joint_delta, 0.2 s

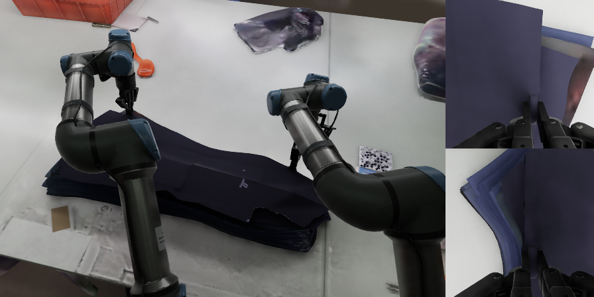R joints -67 -142 -49 -114 107 120, 624 -91 98, -61 5 -79, -77 20 61, 9. L joints -63 -149 -34 -99 98 -58, 756 585 90, -23 2 -97, 97 -10 -23, 10. Camera -47 4 1007, 60 14 -79, 23 -97 0

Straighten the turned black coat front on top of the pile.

R498498500503501501491 L499497500502499498490
